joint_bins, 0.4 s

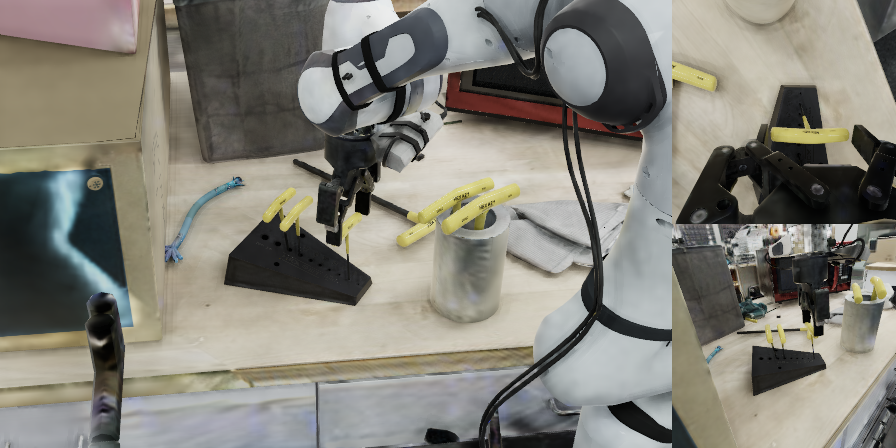R joints 10 -1 20 -134 7 129 -32, 414 259 107, -9 4 -100, -82 56 10, 87. Camera -706 421 996, 78 -10 -61, -13 -99 0

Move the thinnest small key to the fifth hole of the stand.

128 127 128 127 128 129 129 255
